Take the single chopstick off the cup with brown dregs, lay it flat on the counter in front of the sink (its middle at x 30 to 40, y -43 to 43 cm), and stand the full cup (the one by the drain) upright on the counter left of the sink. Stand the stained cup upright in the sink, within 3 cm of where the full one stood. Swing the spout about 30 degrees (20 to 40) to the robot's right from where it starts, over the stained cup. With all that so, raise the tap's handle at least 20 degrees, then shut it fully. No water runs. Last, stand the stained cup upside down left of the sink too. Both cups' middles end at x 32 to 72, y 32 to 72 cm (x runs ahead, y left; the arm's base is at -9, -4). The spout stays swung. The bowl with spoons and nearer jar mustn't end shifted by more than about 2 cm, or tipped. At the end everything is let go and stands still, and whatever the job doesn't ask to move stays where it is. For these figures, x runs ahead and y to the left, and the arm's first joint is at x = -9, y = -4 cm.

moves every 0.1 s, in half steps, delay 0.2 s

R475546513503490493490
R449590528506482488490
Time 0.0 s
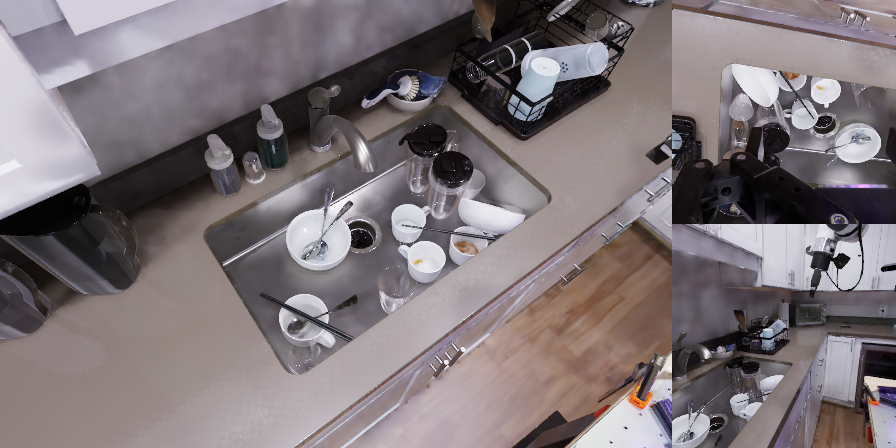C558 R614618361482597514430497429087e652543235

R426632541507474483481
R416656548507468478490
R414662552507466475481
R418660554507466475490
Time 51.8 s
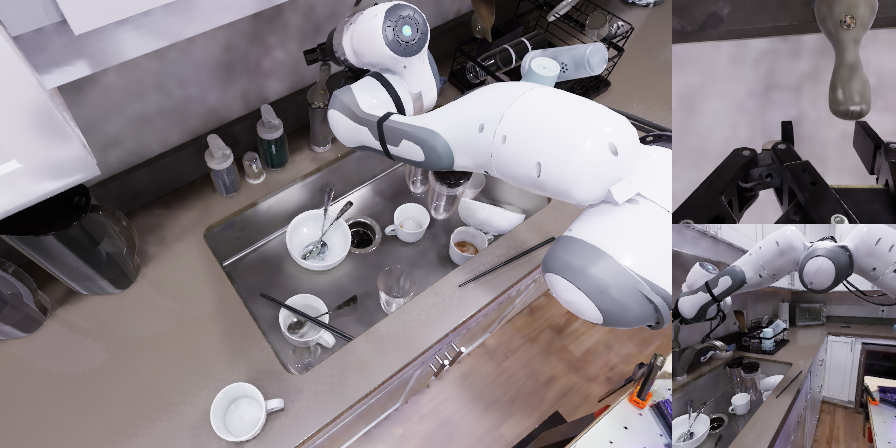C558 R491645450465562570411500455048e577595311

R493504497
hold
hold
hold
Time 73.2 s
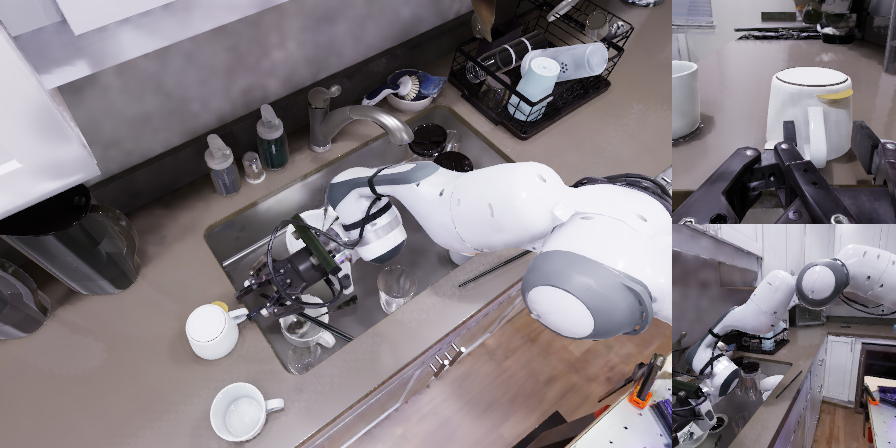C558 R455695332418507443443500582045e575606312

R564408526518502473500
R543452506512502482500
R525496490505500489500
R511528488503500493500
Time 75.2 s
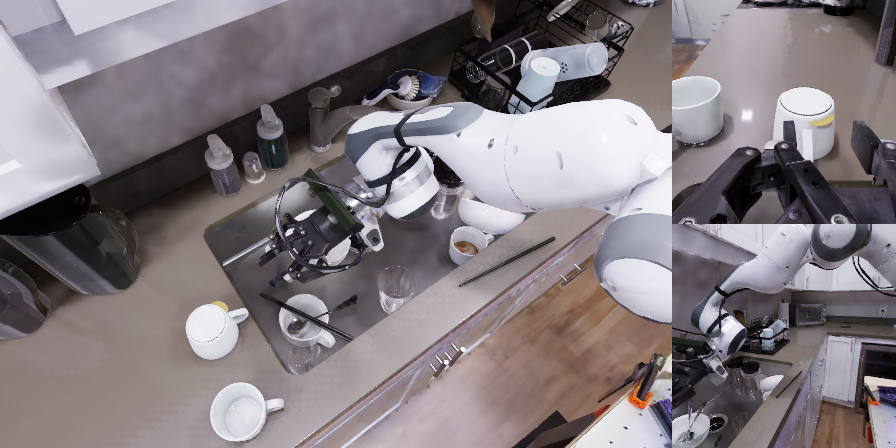C558 R467677339421526445443500582045e581582307

hold
hold
hold
hold
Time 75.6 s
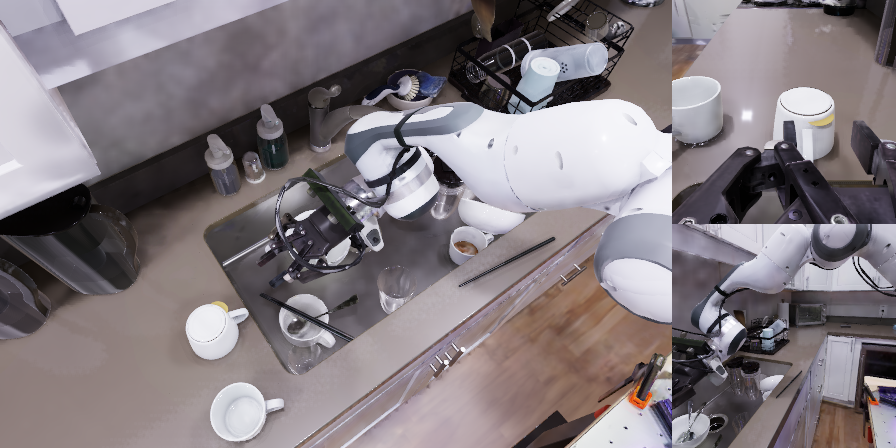C558 R467677339421526445443500582045e581582307

hold
hold
hold
hold
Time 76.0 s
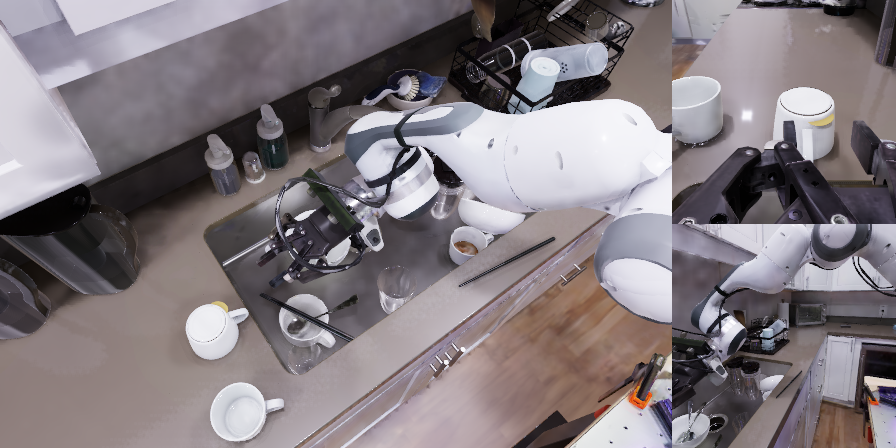C558 R467677339421526445443500582045e581582307

done
